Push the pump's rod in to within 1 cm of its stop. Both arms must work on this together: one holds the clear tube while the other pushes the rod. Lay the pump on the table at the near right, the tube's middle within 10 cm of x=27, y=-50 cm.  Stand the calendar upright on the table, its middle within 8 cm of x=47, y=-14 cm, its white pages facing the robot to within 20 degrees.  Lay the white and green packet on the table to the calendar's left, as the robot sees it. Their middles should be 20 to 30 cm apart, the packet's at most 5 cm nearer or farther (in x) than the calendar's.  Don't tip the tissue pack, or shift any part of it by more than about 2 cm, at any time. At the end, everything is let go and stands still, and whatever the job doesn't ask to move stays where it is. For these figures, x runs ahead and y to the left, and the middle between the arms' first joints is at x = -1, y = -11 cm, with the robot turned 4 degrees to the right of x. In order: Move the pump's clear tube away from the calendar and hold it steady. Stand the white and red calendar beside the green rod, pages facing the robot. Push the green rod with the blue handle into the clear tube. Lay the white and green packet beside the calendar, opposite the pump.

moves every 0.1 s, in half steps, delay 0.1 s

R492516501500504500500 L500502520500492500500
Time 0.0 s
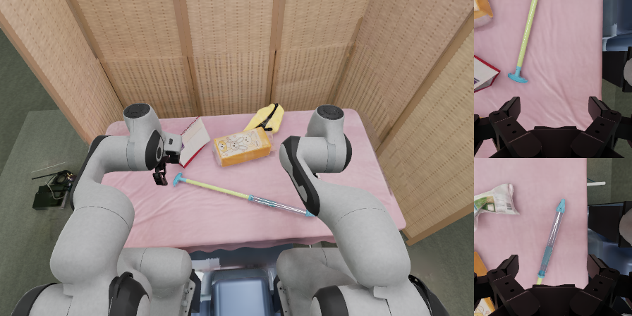C557 R562725373499600497498497400085e561637257 L436722375501600500500500400085e436637258

R482532502500506500500 L502506542500484500500
R461566505502512498500 L507512585500472500500
R449588508502518498500 L509516611498462502500
R441606507502520498500 L509516631498456502500
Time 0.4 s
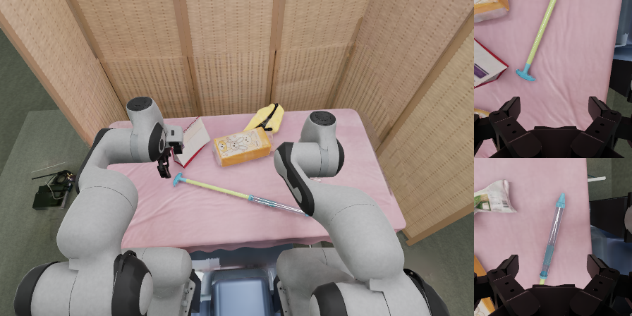C557 R557734373499600498491497400085e560636260 L437724386501600500516500401085e437633269

R439610511502522500500 L511516635498454500500
R441600511504522500500 L511514635500454500500
R445592509502520500500 L509514631500454502500
R461564507502514498500 L509514633500454502500
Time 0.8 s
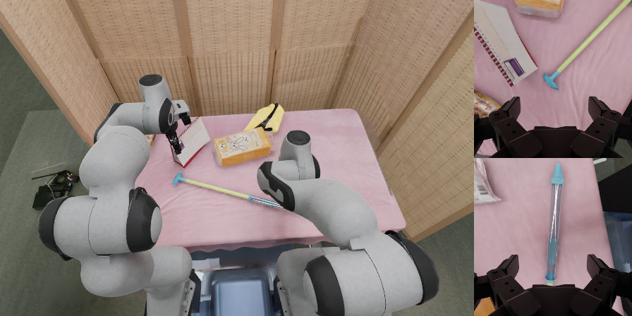C557 R545755374499600499476499403085e558632273 L438728413501600500549499413085e437630298

R473544506502508500500 L509516635500452502500
R490516505 L507516627498456502500
R498504500 L506514617498460502500
L507506585498470500500
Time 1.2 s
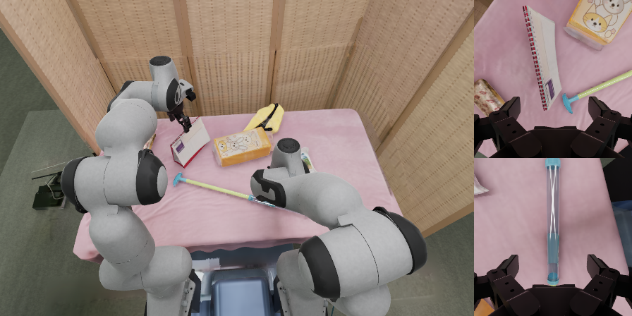C557 R540763375499600500471500404085e557630281 L440732440500600500575500434085e435636323

L503504556500480502500
L500500522500492502500
L501498506
hold
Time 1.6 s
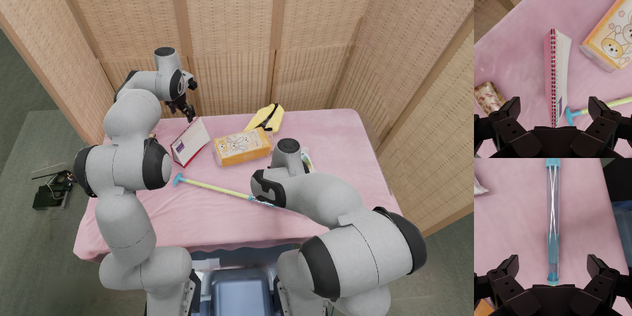C557 R540763375499600500471500404085e557630282 L440733450499600500583500444085e435641333

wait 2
R500520502500500500491 L500522500498500500491
R498538502500500500491 L502542500500500500491
R498580502498500500473 L504582502500498500474
R496604504500500498479 L506606504502498500481
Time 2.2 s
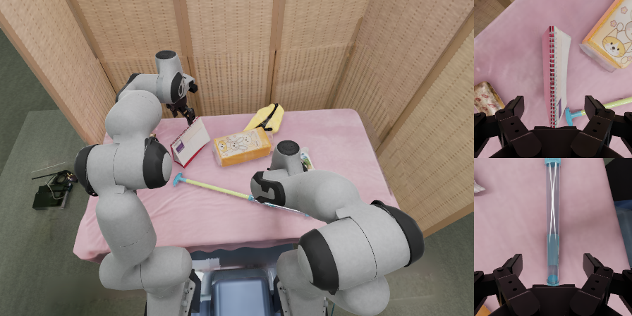C557 R540768374499600500471499404074e556630287 L441739449500600499583500444075e435642335

R498600504500500498480 L504598504500498500482
R498584504502500500490 L502574504502500500491
R500554504 L500546502
R500544504 L500542500
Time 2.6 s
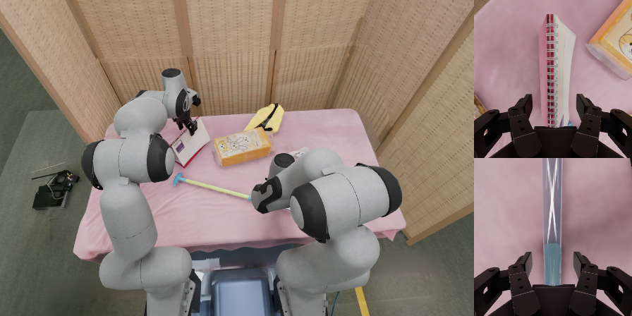C557 R540786374499600500471500404053e556632310 L441757450500600499583500444056e435646341

R500532502500500498460 L500536502500500500460
R500522504500500498460 L500526504500500500460
R498512502500500500460 L500508504500500500460
R496504502500500500461 L502502504502500500460
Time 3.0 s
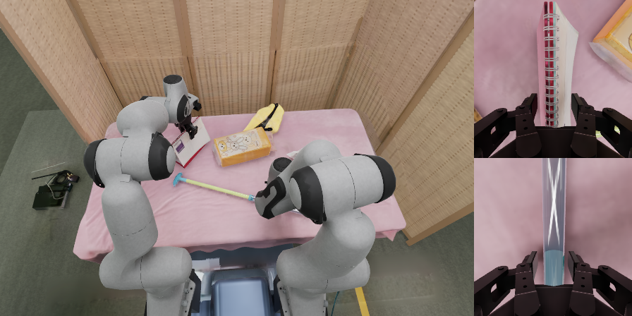C557 R540792375500600500471500404034e556634319 L441763449500600499583500444039e435647343

R498502502500500500471 L502502504500500500466
R498502500500500500475 L502502502500500500473
R498502500498500500475 L502502502500500500473
R498502500498500500475 L502502500500500500473
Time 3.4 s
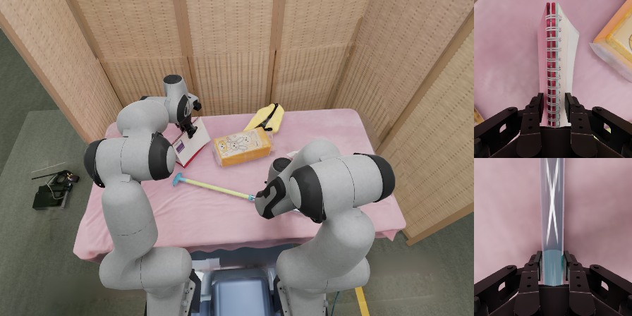C557 R540792375500600500471500404025e556634319 L441763450500600499583500444027e435647343

R498478500 L502478500
R498454500 L502454500
R500436500 L500436500
R502440496 L498436498
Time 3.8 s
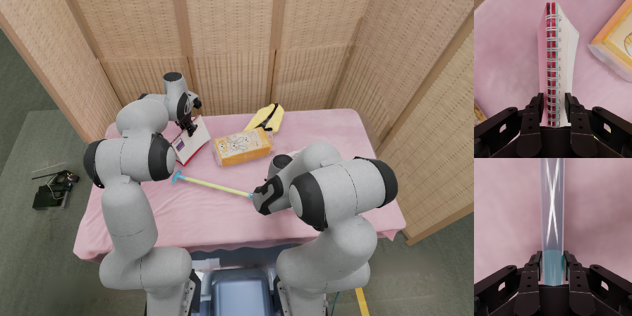C557 R539787376500600500470500404025e556632313 L442758450500600500583500444027e435647342

R501472494 L498468498
R500494496 L500492500
R500504498
hold
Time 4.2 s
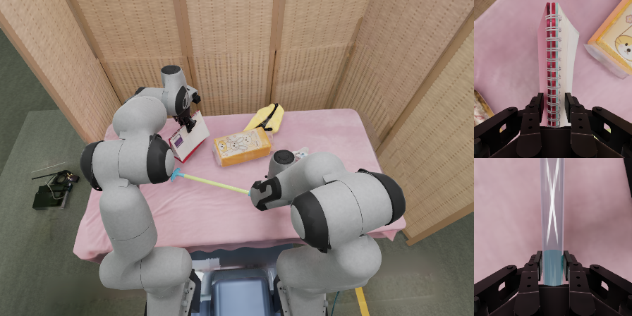C557 R540781375500600499471499404025e555630304 L441752450500600499583500444027e435645339

L500494500
L500494500
L498496498
hold
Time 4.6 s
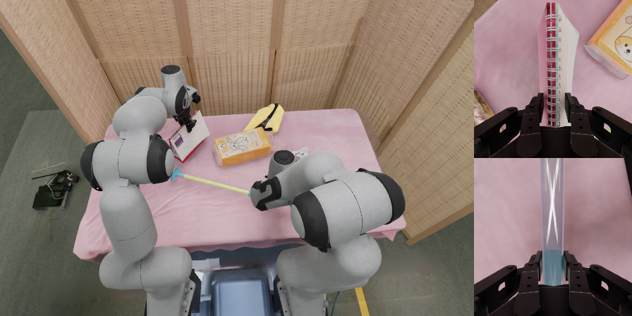C557 R540781375500600499471499404025e555630304 L441752450500600499583500444027e435645339

hold
hold
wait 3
R518500496500496500490
R537500493500492500490
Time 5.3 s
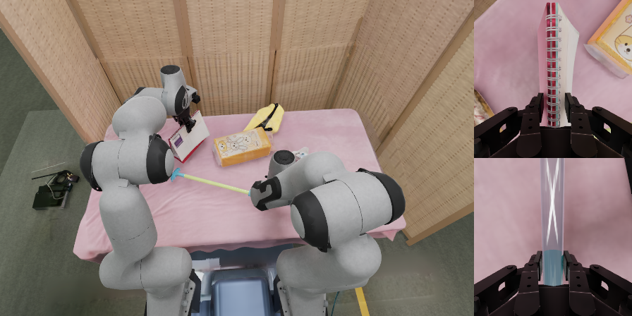C557 R540781375500600499471499404025e555630304 L441752450500600499583500444027e435644339

R576498484502486500490
R598498480502480500490
R615500474500476500490 L489500483
R614502476500474500490 L477500466500504500490
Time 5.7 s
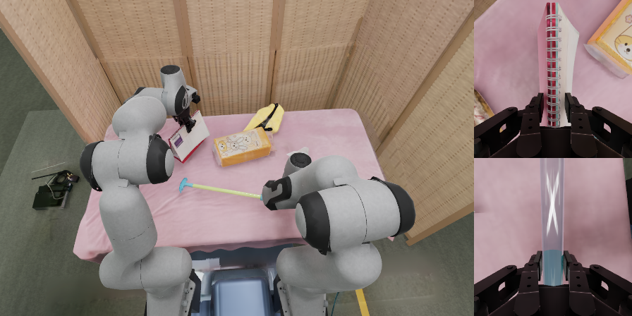C557 R556781372500600500483500401025e558630301 L441752449500600499583500444027e435644338

R592508484500480500490 L454500428502510500490
R567512486500486500490 L440500405502512500490
R527528492500492500490 L454500378502526500490
R508540499 L479500370502540500490
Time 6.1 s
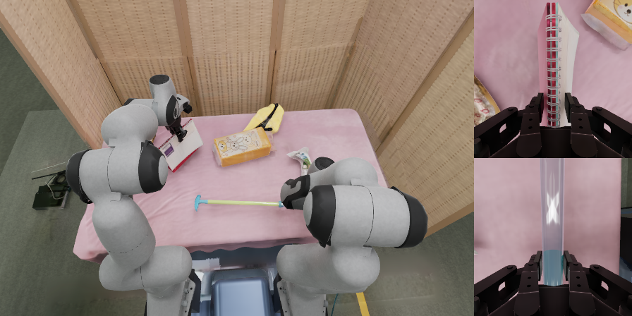C557 R573783369499600500496500400025e562630301 L432752434500600499577500437027e434638326

R498544500 L517500373502550500490
R498536502 L532500378500554500490
R498522504 L564500403500552498490
R498516502 L589500419502552498490
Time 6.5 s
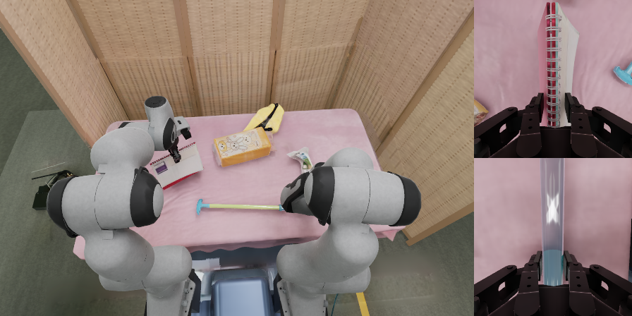C557 R574790368499600500496500400025e564632311 L435752408499600499549499413027e436631306

R498508500 L620500460502544498490
R498504500 L630500485502534500490
L633500515500526500490
L633502521500520500490
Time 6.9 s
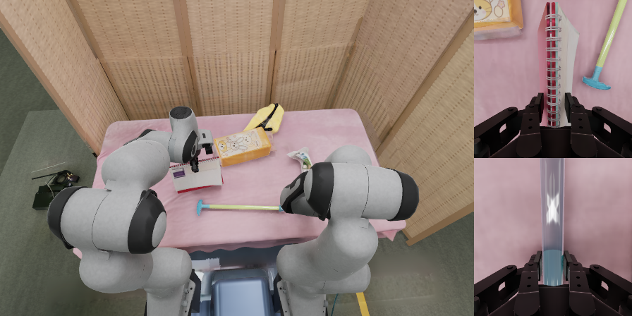C557 R573792368499600500496500400025e564633314 L460751399500600500520500402027e440630299

L630502525498520500490
L629500523500520502490
L609504519500516502490
L591508518500514502490
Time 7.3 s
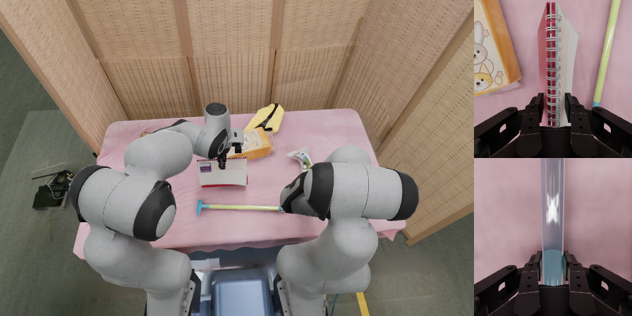C557 R573792368499600500496500400025e564633314 L487752403500600500505500400027e444631308

L545524512500508500490
L519534510
L498542504
L500540504
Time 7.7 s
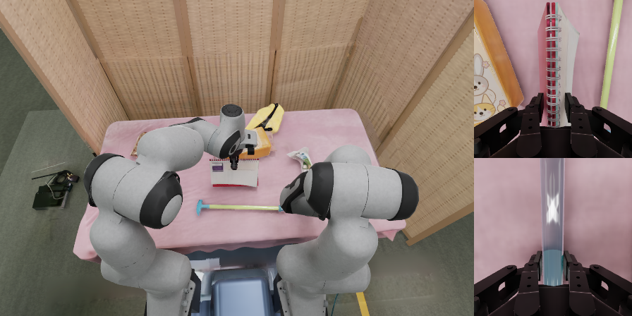C557 R573792368499600500496500400025e564633314 L497757404500600500500500400027e446634316

L502528504500500502528
L500518504500500502528
L500506504502500500528
L500502504502500500521
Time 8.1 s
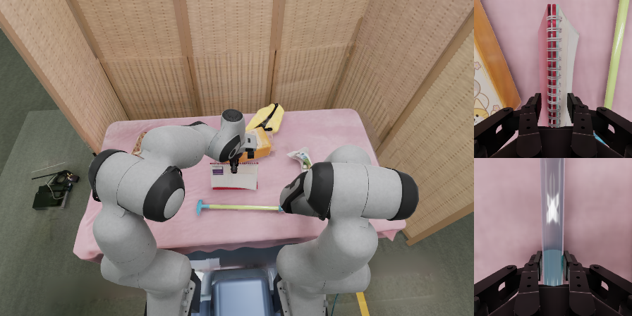C557 R573792368499600500496500400025e564633314 L497762405500600500500500400038e447635319

L500504502500500500513
hold
L500482502
L500462500
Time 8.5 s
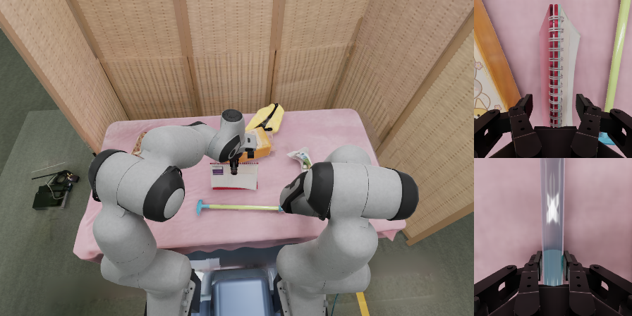C557 R573792368499600500496500400025e564633314 L497762405500600500500500400055e447635318

L496428498
L495414494
L470446477
L445484465
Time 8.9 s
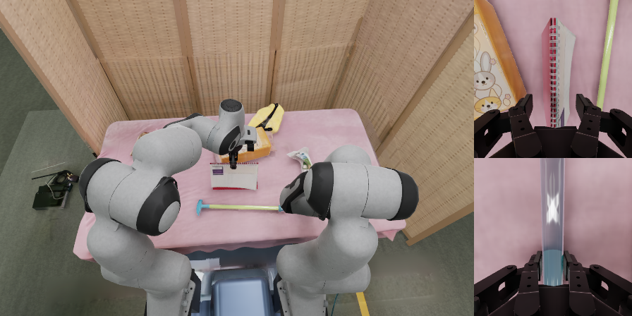C557 R573792368499600500496500400025e564633314 L495748404500600500500500400055e445632310

L410522444500502500500
L399528437
L392528429502502498500
L391530431
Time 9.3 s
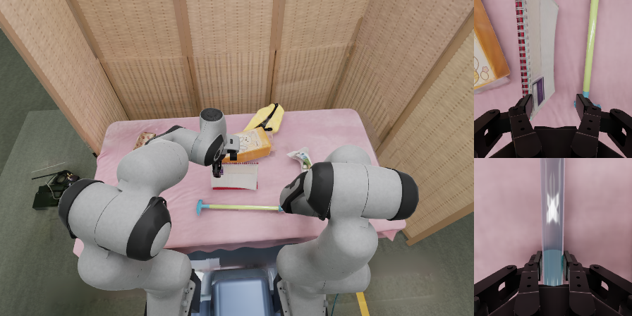C557 R573792368499600500496500400025e564633314 L478750393499600500498500400055e442630296

L391530433500504498500
L393530431
L407548440502502500489
L416568447502502500489
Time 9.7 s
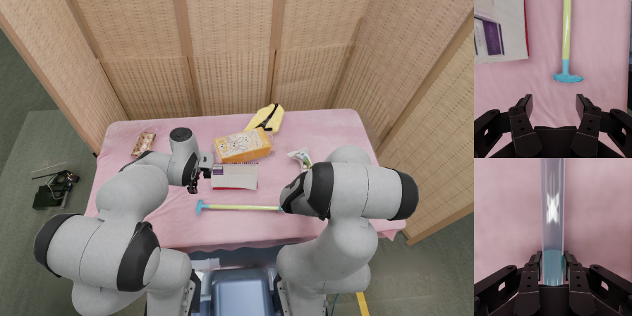C557 R573792368499600500496500400025e564633314 L455757379500600499497499400054e439630283

L452594472500502500469
L479606492500500500478
L499586506502500500470
L502558504502500502479
